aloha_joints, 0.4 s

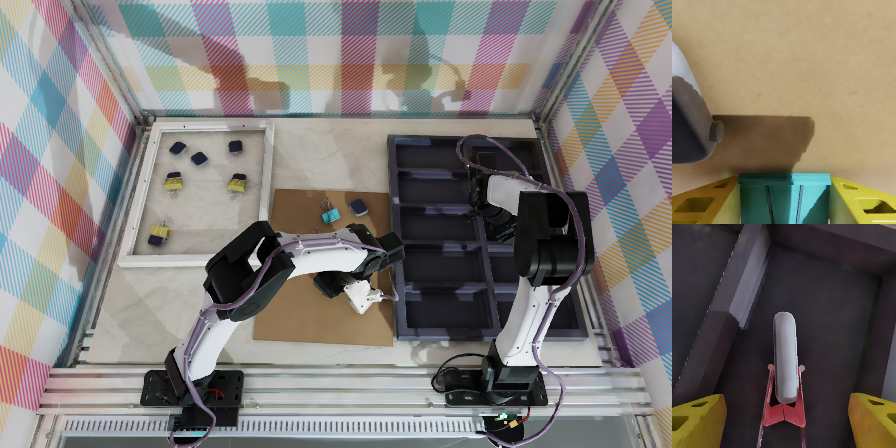R joints 1 112 68 -35 37 70, 376 -403 40, 14 -60 -79, -96 -28 4, 61. L joints -59 124 85 -59 -24 71, 248 28 16, 28 32 -90, -74 67 0, 41. Camera -167 10 960, 51 0 -86, 0 -100 -1
[-1.026, 2.156, 1.483, -1.028, -0.424, 1.245, 0.45, 0.009, 1.961, 1.193, -0.618, 0.639, 1.218, 0.66]

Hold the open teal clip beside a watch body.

[-0.939, 2.112, 1.765, -1.301, -0.258, 1.090, 0.32, 0.297, 1.445, 0.744, -0.298, 0.700, 1.127, 0.73]
